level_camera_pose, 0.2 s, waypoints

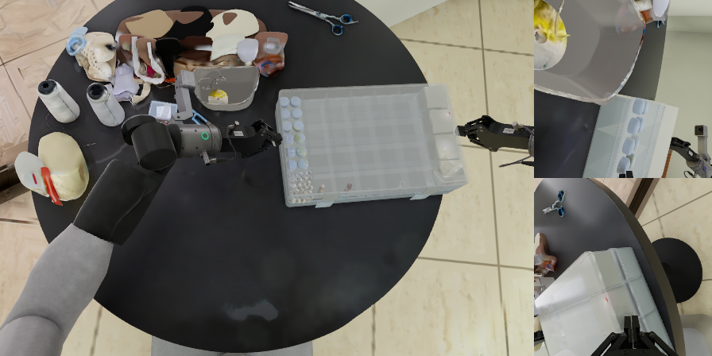R 449 785 359, -59 70 40, 63 71 -31, 0. L 78 791 332, 85 47 23, 39 -87 32, 0. Camera 857, 7 95 30, 100 -7 0
R612696340441570540563571469000 L519698333585547523539413532000

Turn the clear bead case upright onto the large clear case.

R614695340441571538564570469000 L518697333585547523539413531000
